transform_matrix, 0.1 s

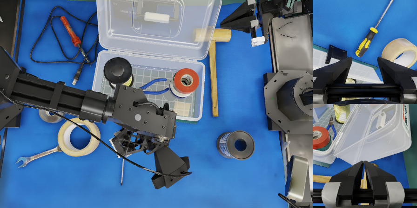R 197 -213 134, -8 91 -42, 99 13 9, 0. L -114 32 102, -6 29 -95, -49 83 28, 46. Camera -136 3 669, 19 -5 -98, 1 -100 5
right matrix: -0.138 0.988 -0.076 0.197 0.405 0.126 0.905 -0.213 0.904 0.094 -0.418 0.134; gripper: 0.000
left matrix: -0.872 -0.486 -0.059 -0.114 -0.481 0.827 0.291 0.032 -0.093 0.283 -0.955 0.102; gripper: 0.046

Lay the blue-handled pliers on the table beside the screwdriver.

right matrix: -0.137 0.988 -0.076 0.197 0.405 0.126 0.906 -0.213 0.904 0.093 -0.417 0.134
left matrix: -0.760 -0.646 -0.077 -0.086 -0.645 0.732 0.219 0.023 -0.085 0.216 -0.973 0.117
